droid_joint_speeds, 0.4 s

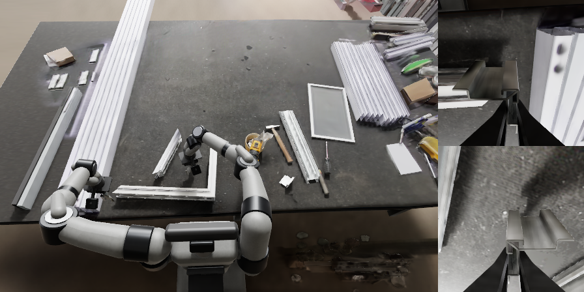R joints -63 -2 -65 -54 -49 -61 -63, 447 74 73, -1 -2 -100, -34 94 -1, 10. L joints -89 75 -102 -84 -93 -57 6, 284 464 146, 1 12 -99, 5 99 12, 9. Camera -131 -32 1194, 52 -3 -85, -4 -100 1

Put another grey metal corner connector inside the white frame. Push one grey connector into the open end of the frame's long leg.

[0.08, -0.05, 0.03, 0.07, -0.15, -0.01, 0.07, 1.00, 0.00, 0.00, 0.00, 0.00, 0.00, 0.00, 0.00, 1.00]
